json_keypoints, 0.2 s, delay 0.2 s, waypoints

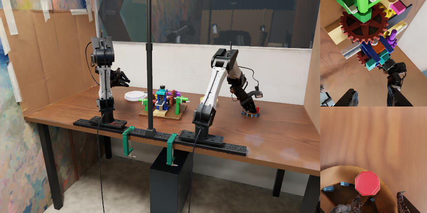R 439 -479 47, 13 -65 -75, -99 -13 -5, 27. L 215 235 199, 47 -72 -52, 79 7 61, 29. Camera -982 -405 575, 88 32 -36, 34 -94 0
{"right": {"points": [423.7, -400.2, 137.0, 462.0, -475.6, 48.6, 415.6, -481.7, 46.1]}, "left": {"points": [159.4, 321.5, 260.7, 234.7, 237.0, 213.8, 195.9, 233.3, 183.8]}}

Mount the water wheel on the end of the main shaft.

{"right": {"points": [421.5, -397.3, 123.2, 456.6, -468.8, 30.3, 409.5, -475.9, 30.2]}, "left": {"points": [160.6, 321.8, 261.1, 235.3, 237.1, 213.5, 195.9, 233.5, 183.9]}}
